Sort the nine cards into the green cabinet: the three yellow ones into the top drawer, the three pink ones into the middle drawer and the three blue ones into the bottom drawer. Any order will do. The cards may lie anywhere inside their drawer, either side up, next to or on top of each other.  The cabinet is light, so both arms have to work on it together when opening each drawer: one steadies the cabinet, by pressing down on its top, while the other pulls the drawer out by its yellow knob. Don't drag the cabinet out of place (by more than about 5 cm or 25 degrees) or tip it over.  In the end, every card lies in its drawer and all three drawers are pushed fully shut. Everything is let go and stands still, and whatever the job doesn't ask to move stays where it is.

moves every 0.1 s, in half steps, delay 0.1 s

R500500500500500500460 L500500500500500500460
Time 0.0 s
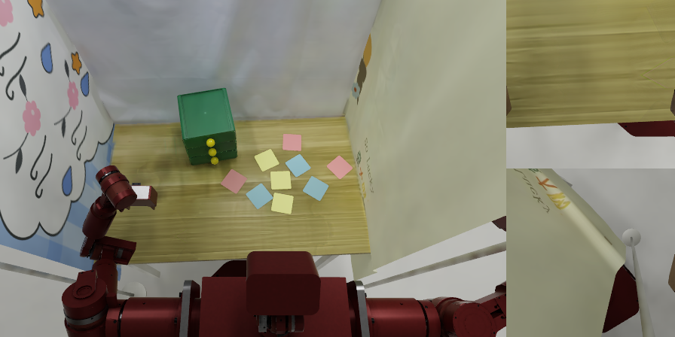C567 R634706322499596529573521435074e683688296 L412781341501600503600499500074e385764304

R500502498500500500460 L502502500500500498460
R500502498498500500460 L502502498500500498460
R498500500498500500463 L502500498500500500462
R498502500500500500486 L502500500500500500485
hold
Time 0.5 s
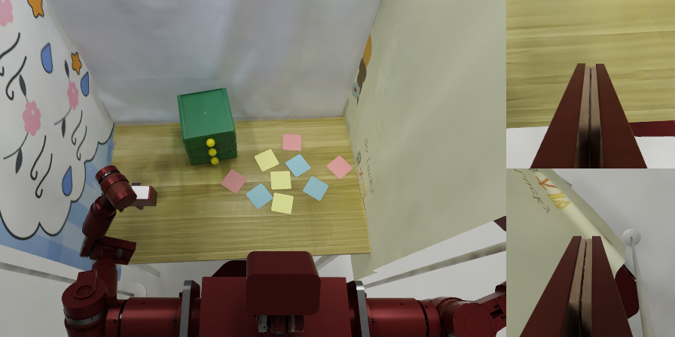C567 R634706322499596529573521435000e683688297 L412781341501600503600499500000e385764304

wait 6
L504502502e502500500
L517508507500506496500e506502500
L537516513499514490500e510506501
L557522519499518488500e516508501
L572528524501522484500e522510500
L586534527504526480500e526514496
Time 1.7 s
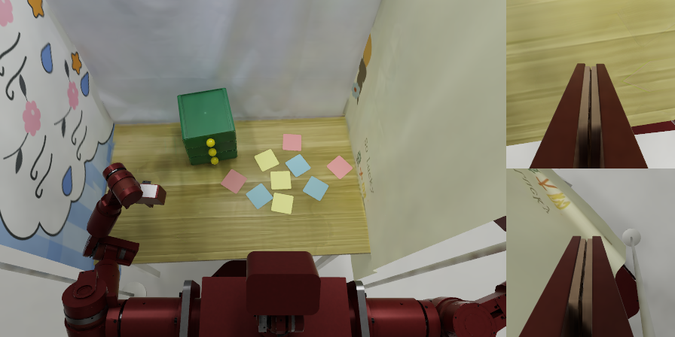C567 R634706322499596529573521435000e683688297 L424785346511599503598489486000e389765304

L598538528504530478500e530516496
L610542529506532474500e534516497
L620544530508534473500e537516495
L626544528510534473500e541516495
L630544527514532473500e543516493
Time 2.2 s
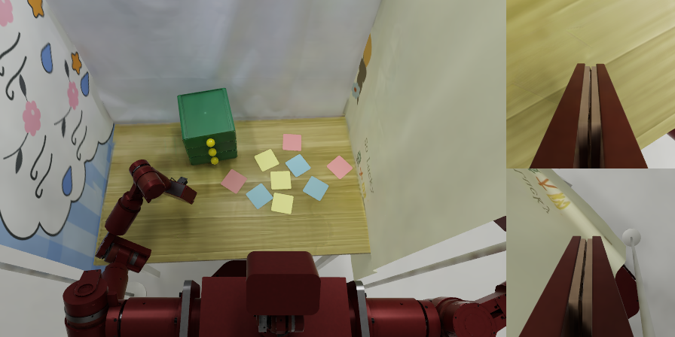C567 R634706322499596529573521435000e683688297 L454797354535594502584469455000e398770303

L635544523516532473500e545516492
L635544521518532473500e547516492
L633542519522530474500e547516490
L629538517524526474500e547514488
L623536514526524476500e547514486
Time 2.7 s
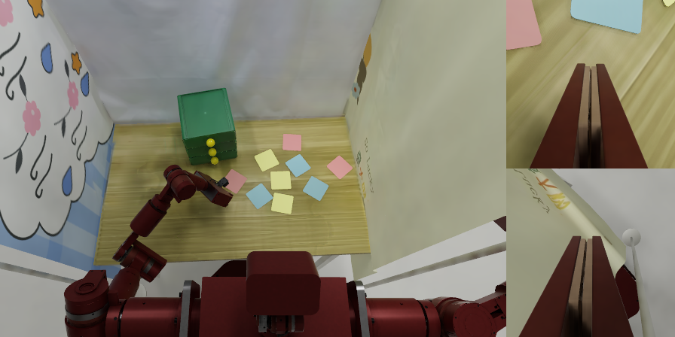C567 R634706322499596529573521435000e683688297 L491809360559581506557464426000e410774300

L615534511528522480500e547512486
L608532509530520482500e545510486
L600528506530518482500e543508485
L590524505529514486500e541506485
L580520503527512488500e537506487
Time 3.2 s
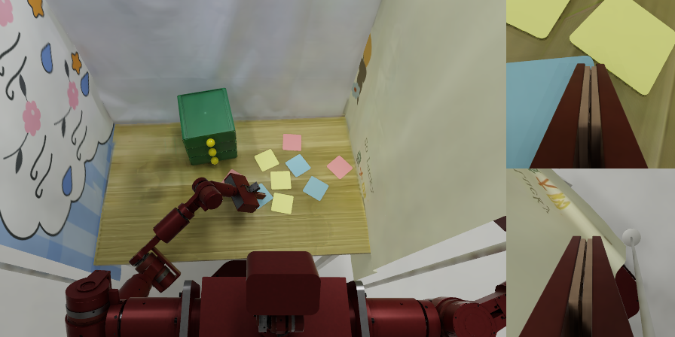C567 R634706322499596529573521435000e683688297 L519817363573567515536480409000e421776297

L570518502525510490500e535504487
L560514501523508492500e531504488
L550510498521506494500e525502490
L538508499516504495500e519502491
L526506500512504497500e515500493
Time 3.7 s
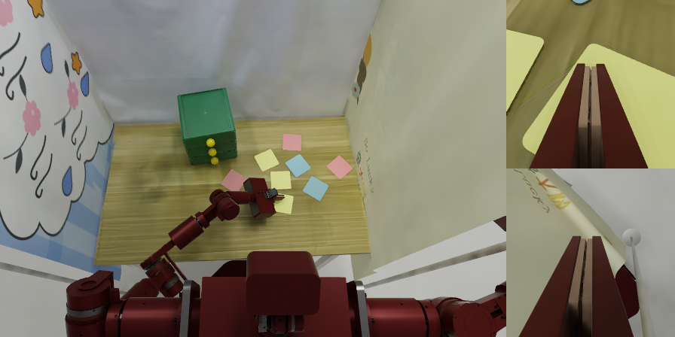C567 R634706322499596529573521435000e683688297 L534821364579558522528498404000e429777294

L514502501508502499500e508500497
L504500500e502500498
hold
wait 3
L500502500
L500504500
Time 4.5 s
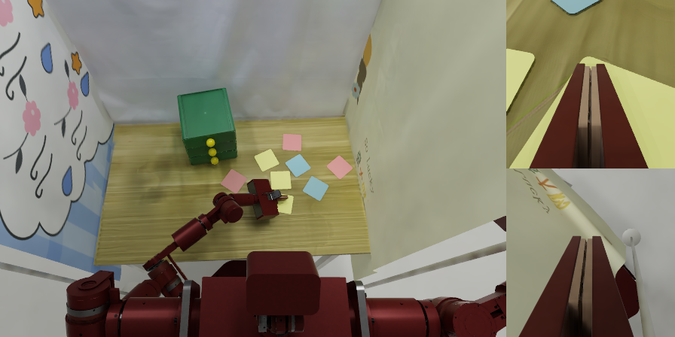C567 R634706322499596529573521435000e683688297 L536821364579556523527502404000e430777293

L500504498
L502506498e489494513
L500504500e485492517
L498502502
L500504502
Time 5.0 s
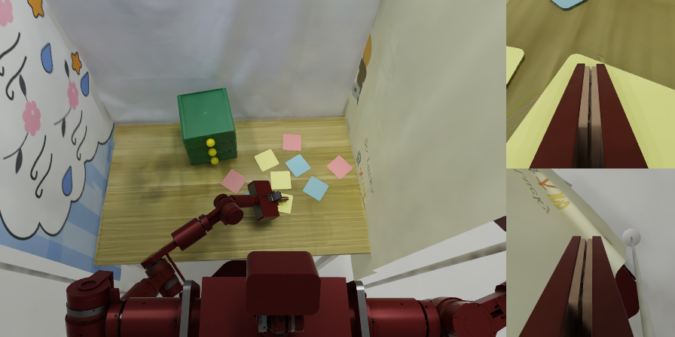C567 R634706322499596529573521435000e683688297 L537823363579556523527501404000e429777295

L500506502
L498506500
Le489494513
L500504500e489492515
L498506502
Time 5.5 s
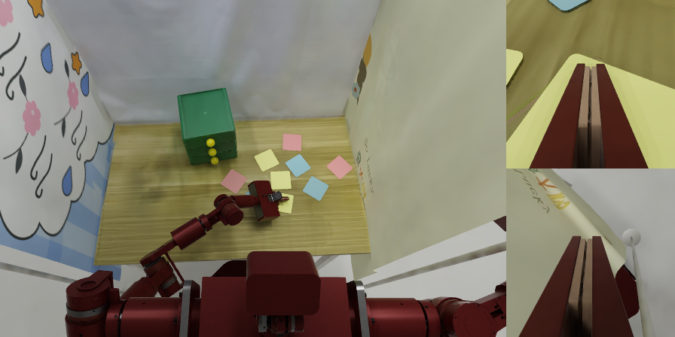C567 R634706322499596529573521435000e683688297 L537823363580555523527501404000e428776296

L500506502
L500506502
L500500500
L500500500
hold
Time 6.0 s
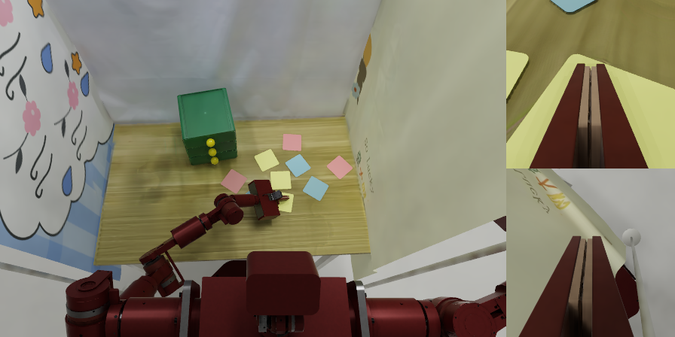C567 R634706322499596529573521435000e683688297 L537823364580555524527502404000e428776296

hold
L500500502e509504493
L498500504e522510478
L498504500e524512474
L500504498e513506485
hold
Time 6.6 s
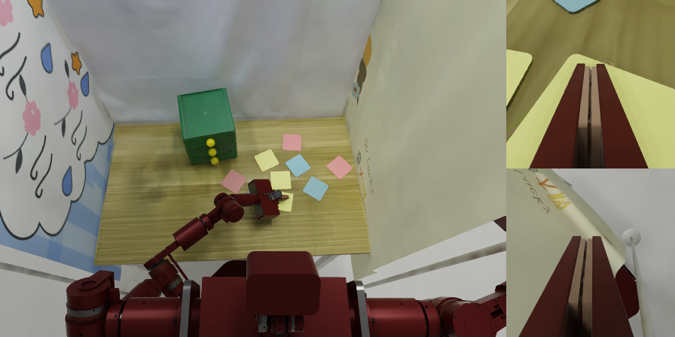C567 R634706322499596529573521435000e683688297 L537823364580555524528502404000e431777293

hold
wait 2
L497502494e500502494
L496502476498506504500e501508486
L492504453497512510500e504512476
L485502439497514514500e503516466
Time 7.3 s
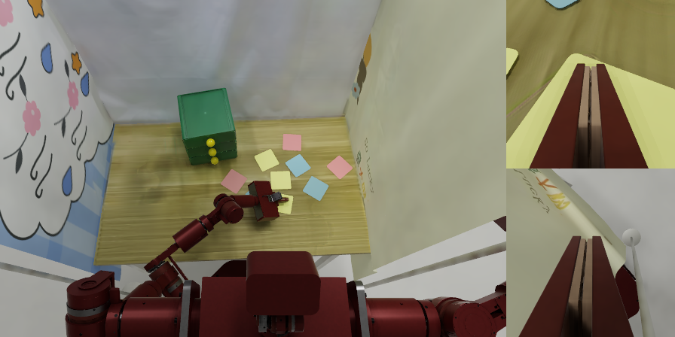C567 R634706322499596529573521435000e683688297 L536823359579558520523502403000e431779290

L472504429495514518500e503518458
L458504428494512520500e502520452
L443506433494510522500e502520448
L431506440494508524500e504518446
L422506446494504524500e502516448
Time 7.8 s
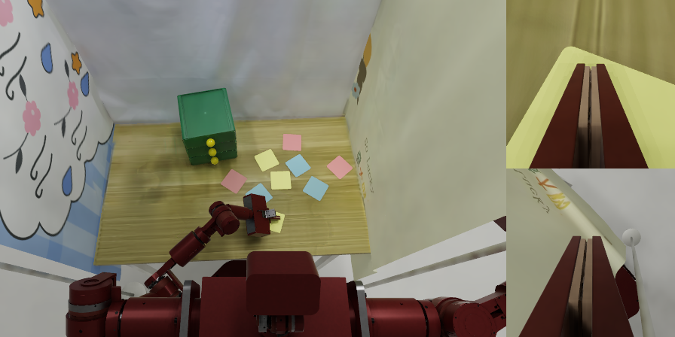C567 R634706322499596529573521435000e683688297 L524823341568573508512500401000e432783279

L422506453494500522500e502514450
L429506462494498520500e501510458
L442506471495496516500e503506468
L461504483497498510500e502504480
L483504493e501502492
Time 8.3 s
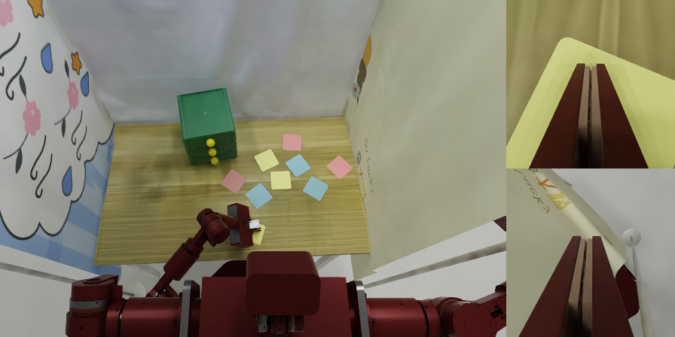C567 R634706322499596529573521435000e683688297 L508823332556583506513499401000e432786270

L494504498
hold
L496502500
L496502500
L496502500
L496504500
L496504502
hold
L478502496e499502490
L425502484496504502500e488508469
L366504465492506501500e480512448
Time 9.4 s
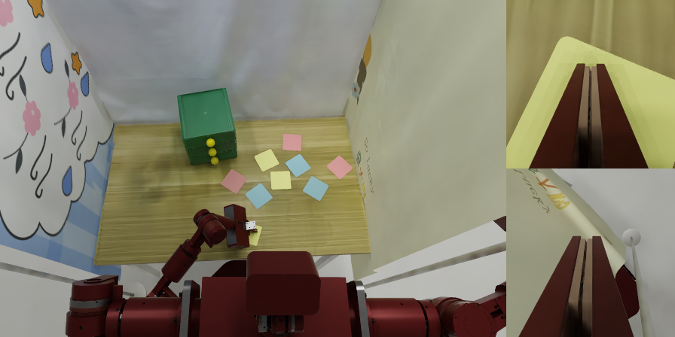C567 R634706322499596529573521435000e683688297 L501823330555583505511498401000e430786265

L330504444492508501500e473512432
L323504425492508503500e474510428
L348504423494506503500e479506436
L402502444496504502500e489502457
L462502475e497500484
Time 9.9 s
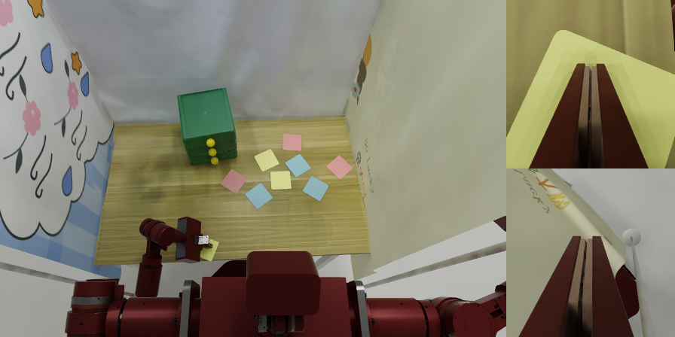C567 R634706322499596529573521435000e683688297 L462823314554584497504494400000e425789252

L493504493
L498504496
L498502496
L496502498
L496504498
L498504498
L498502498
L496502498
L485502493
L475502490
L471504490
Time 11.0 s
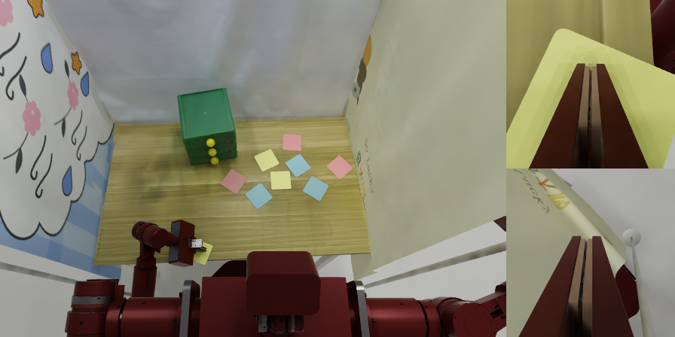C567 R634706322499596529573521435000e683688297 L459823313554584497504494400000e422789250

L471504490e463500491
L471502490e459500491
L467504489
L471504490
L475504490
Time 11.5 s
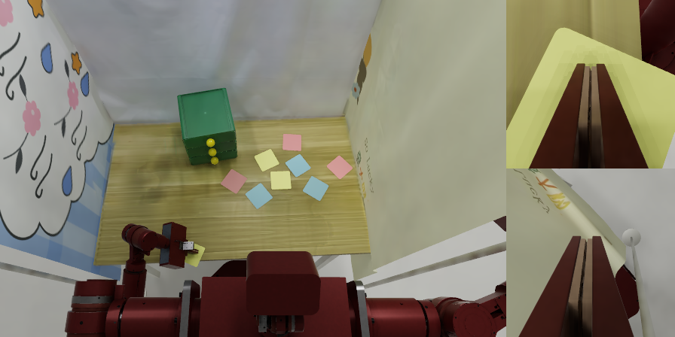C567 R634706322499596529573521435000e683688297 L452823311554584497504494400000e416789248

L475502492
L477502492
L479504492
L484504495
L490502495
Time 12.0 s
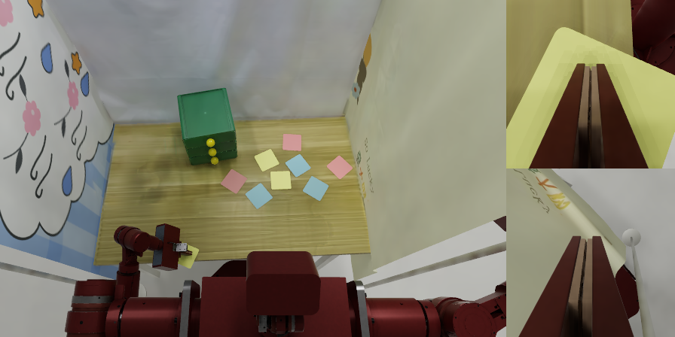C567 R634706322499596529573521435000e683688297 L447823310554584497504494400000e413789247

L494502496
L496474498
L496444498
L498464500
L498492500
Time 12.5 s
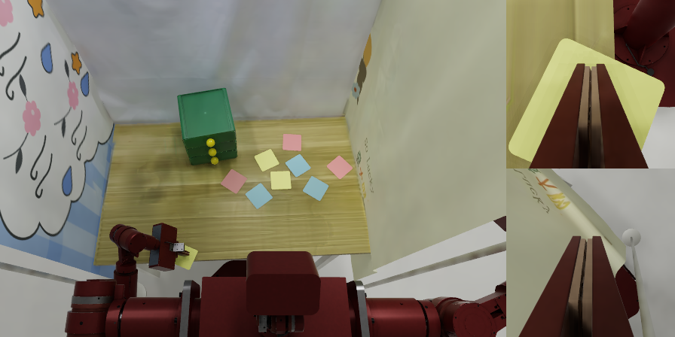C567 R634706322499596529573521435000e683688297 L446817309553585496504493400000e413789249

hold
hold
hold
hold
hold
hold
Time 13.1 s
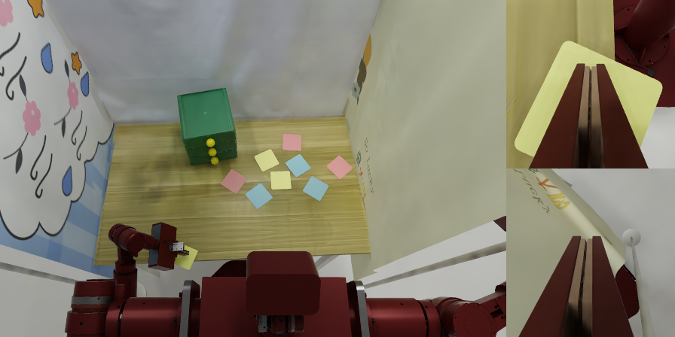C567 R634706322499596529573521435000e683688297 L446817309553585496504493400000e413789250

hold
L508502505e502500502
L529502518502502496500e505500512
L553502536503504488500e508500525
L580500553503504482500e513500537
L603498565504504480500e516498547
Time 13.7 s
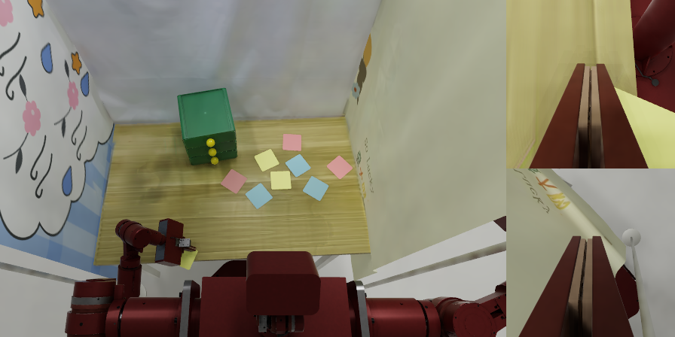C567 R634706322499596529573521435000e683688297 L457817316559580496501494400000e415789256

L621494572504504476500e519496558
L634490577504502474500e523494564
L642490578502502474500e526490570
L646488576500500476500e528484575
L644488574498496478500e530480577
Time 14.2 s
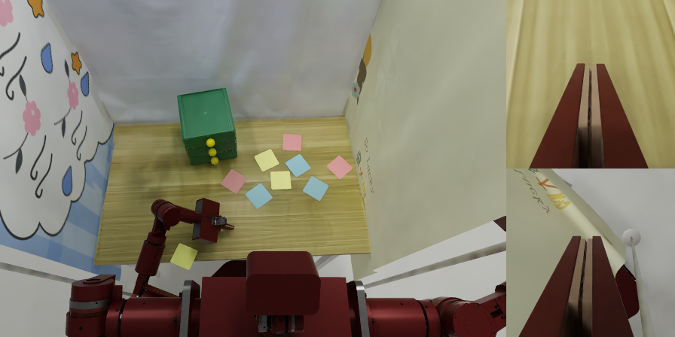C567 R634706322499596529573521435000e683688297 L494816336576565496498496400000e421786272

L638492573498492480500e530474577
L626496575497490484500e530470575
L610502575497488488500e532466575
L594506578497482492500e533462569
L576512582498480496500e531460565
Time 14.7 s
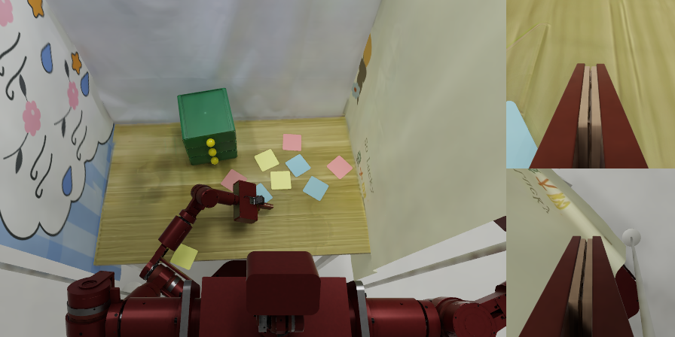C567 R634706322499596529573521435000e683688297 L526817357585553504509492401000e429778291

L555516585500478498500e529458561
L537516585502478500500e526460552
L521514582504478502500e524462544
L510510577506480502500e521468536
L501508564506484502500e518472528
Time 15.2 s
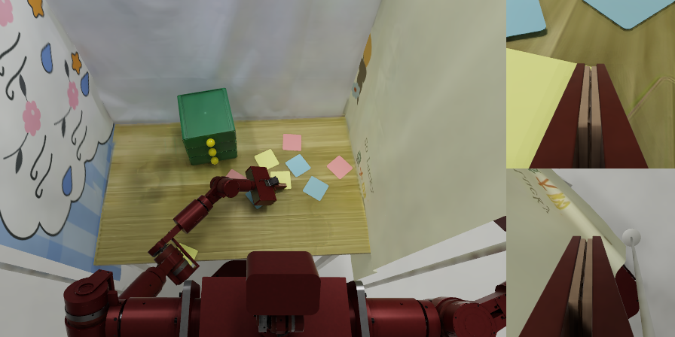C567 R634706322499596529573521435000e683688297 L535821379582553522529494405000e435769304

L496504550504486502500e512480519
L496502530502492502500e507488511
L499498510e502496504
hold
hold
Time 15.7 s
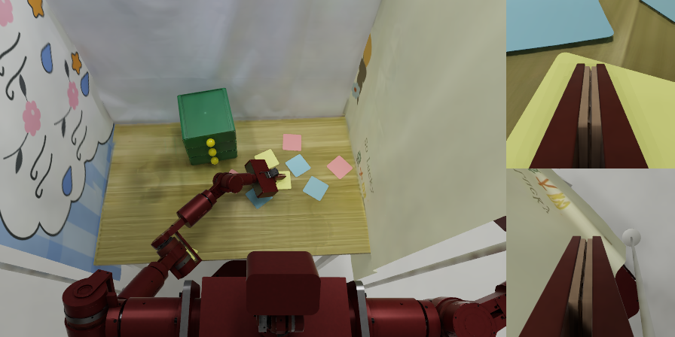C567 R634706322499596529573521435000e683688297 L535822386579554528536497407000e439765308

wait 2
L504506504502498500500e508498499
L511516513506498502500e522492500
L511516513508498503500e526490500
L508506503e510498497
hold
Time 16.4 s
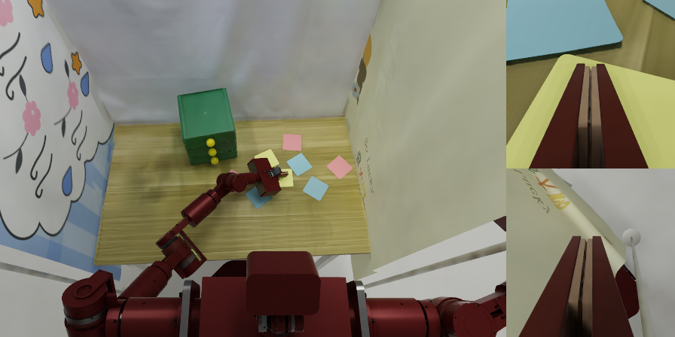C567 R634706322499596529573521435000e683688297 L538823389579553532537502407000e442764308

hold
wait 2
L503502488498504502500e500502498
L513502461498512504500e499508490
L522502426496522506500e500518480
L522504399493530509500e500524472
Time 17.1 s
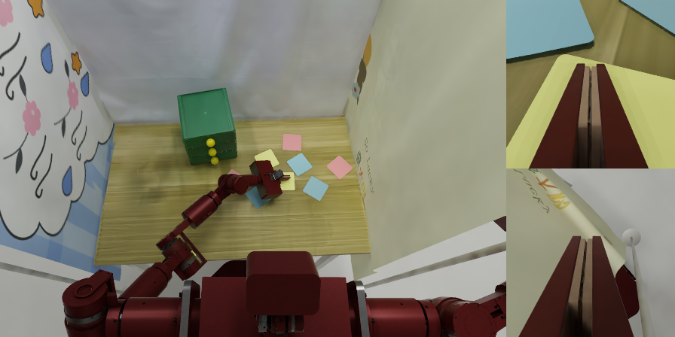C567 R634706322499596529573521435000e683688297 L540822380580555524528501404000e442766305

L513504387495534514500e501526466
L497504387497534518500e501528460
L478506396496530522500e501528458
L465506411498524522500e502528456
L454504428500518522500e501524458
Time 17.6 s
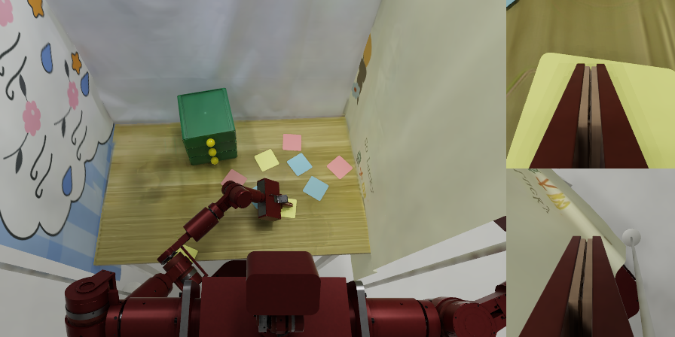C567 R634706322499596529573521435000e683688297 L538823352572569499499500400000e442773296

L450506446500512522500e501520464
L459504463499506518500e500514474
L474504478499502510500e499508484
L489502493e501504492
L496502498
